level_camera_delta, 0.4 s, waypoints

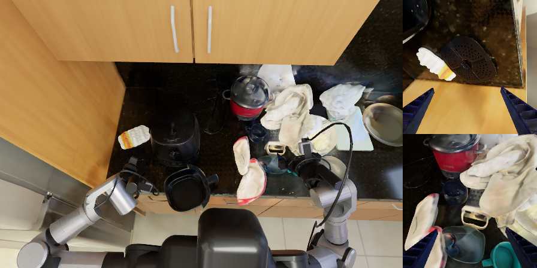R 372 935 375, -17 59 79, 98 0 21, 103. L -326 997 306, -15 85 50, -42 40 -82, 103. Camera 1122, -1 90 44, 100 1 0

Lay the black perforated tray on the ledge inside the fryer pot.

L441520539487456480500
